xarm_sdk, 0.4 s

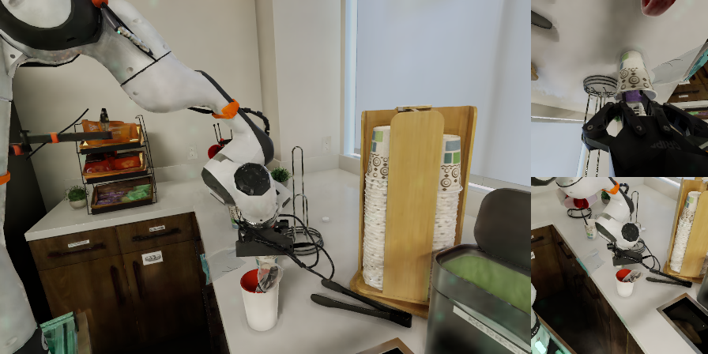R 578 69 117, 44 54 -72, -78 63 0, 41. Camera 161 -549 503, 55 79 -27, 81 -58 -7
arm.set_servo_cartesian([578.5, 69.5, 117.1, -179.8, 44.2, -128.6])
arm.set_gripper_position(388)

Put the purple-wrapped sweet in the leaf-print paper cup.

arm.set_servo_cartesian([574.3, 68.3, 118.9, -180.4, 43.9, -129.0])
arm.set_gripper_position(15)
